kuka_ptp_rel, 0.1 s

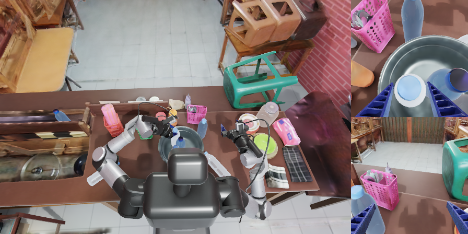R joints 3 -38 -31 -136 -60 56 -94, 444 -322 275, 94 25 -24, 26 -96 0, 103. L joints -61 57 -34 -112 84 66 97, 425 23 225, 28 -65 -70, -92 -38 -1, 52. Camera -159 10 1339, 52 1 -85, -2 -100 -2

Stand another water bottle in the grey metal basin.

L: PTP_REL {A1 -0.03, A2 0.02, A3 0.03, A4 -0.04, A5 0.02, A6 0.03, A7 -0.05}
L: GRIP(52.2)
